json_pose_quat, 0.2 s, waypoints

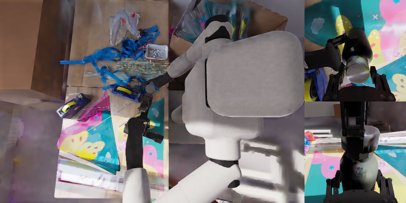R 296 112 130, 22 97 -14, 97 -22 0, 67. L 298 117 213, 0 0 -100, 38 92 0, 52. Camera 226 105 1126, 0 -17 -99, -100 -2 0
{"right": {"position": [0.296, 0.112, 0.130], "rotation": [0.408, -0.589, -0.471, -0.515], "gripper": 0.067}, "left": {"position": [0.298, 0.117, 0.213], "rotation": [0.001, 0.195, 0.981, -0.001], "gripper": 0.052}}

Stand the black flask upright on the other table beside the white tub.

{"right": {"position": [0.297, 0.112, 0.130], "gripper": 0.026}, "left": {"position": [0.297, 0.116, 0.207], "rotation": [0.001, 0.212, 0.977, -0.001], "gripper": 0.048}}
